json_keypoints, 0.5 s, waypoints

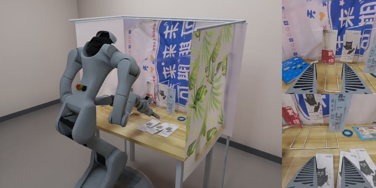R 442 -65 70, 75 2 -66, 3 -100 0, 80. L 491 121 167, 96 8 -26, 10 -99 5, 82. Camera -992 -1146 915, 72 61 -34, 65 -76 0
{"right": {"points": [352.1, -67.6, 148.9, 440.8, -15.0, 69.7, 444.0, -115.0, 70.1]}, "left": {"points": [375.1, 110.7, 197.8, 495.6, 70.1, 169.4, 485.6, 171.1, 164.4]}}

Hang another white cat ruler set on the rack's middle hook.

{"right": {"points": [377.1, -43.8, 129.0, 453.4, 8.2, 37.6, 456.1, -91.4, 37.4]}, "left": {"points": [353.8, 215.1, 175.5, 464.6, 182.5, 115.3, 443.9, 281.4, 108.7]}}
